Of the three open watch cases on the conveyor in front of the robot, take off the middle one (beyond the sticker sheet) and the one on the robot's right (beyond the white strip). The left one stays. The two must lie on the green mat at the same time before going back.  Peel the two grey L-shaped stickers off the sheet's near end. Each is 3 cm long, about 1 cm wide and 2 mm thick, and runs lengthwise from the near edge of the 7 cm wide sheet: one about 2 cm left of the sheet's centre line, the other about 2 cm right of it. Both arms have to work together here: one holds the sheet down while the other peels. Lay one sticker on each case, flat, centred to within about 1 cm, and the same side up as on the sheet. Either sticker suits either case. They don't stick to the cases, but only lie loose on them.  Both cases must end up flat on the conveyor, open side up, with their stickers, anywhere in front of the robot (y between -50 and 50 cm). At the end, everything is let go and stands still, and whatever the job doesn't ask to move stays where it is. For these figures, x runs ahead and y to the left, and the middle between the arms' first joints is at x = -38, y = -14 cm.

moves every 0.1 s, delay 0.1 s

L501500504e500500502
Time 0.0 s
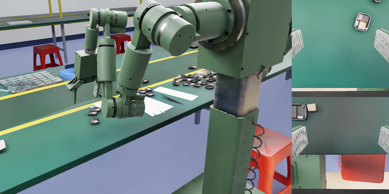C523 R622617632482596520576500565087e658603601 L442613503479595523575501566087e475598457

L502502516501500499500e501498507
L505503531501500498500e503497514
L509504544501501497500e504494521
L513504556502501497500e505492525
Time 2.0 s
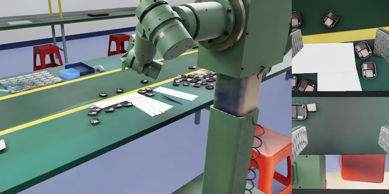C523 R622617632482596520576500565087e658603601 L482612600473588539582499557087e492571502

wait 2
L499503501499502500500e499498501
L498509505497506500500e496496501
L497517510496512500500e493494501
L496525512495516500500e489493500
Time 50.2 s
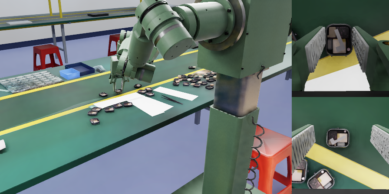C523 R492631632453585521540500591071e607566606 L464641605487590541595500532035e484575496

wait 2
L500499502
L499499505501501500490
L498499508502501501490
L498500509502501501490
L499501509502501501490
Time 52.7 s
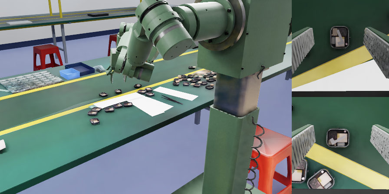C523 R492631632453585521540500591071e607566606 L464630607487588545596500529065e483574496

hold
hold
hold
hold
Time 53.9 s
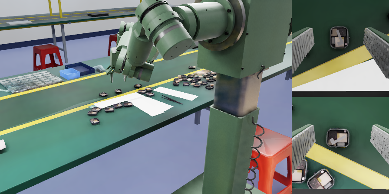C523 R492631632453585521540500591071e607566606 L464629607487588545596500529065e483574496

done
